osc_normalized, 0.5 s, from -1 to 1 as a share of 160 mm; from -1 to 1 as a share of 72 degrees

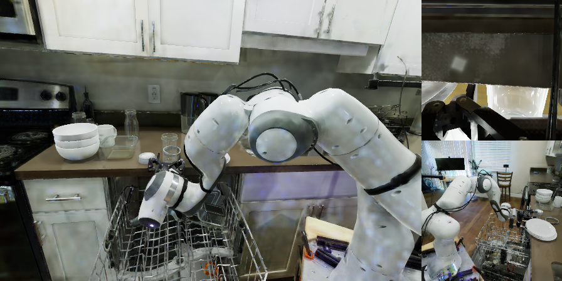R 736 -129 39, 43 -87 23, 89 46 5, 85. Camera 224 544 419, 40 -85 -34, -89 -44 6

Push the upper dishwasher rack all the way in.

[-0.137, 0.275, -0.001, 0.004, 0.000, 0.000, -1.00]
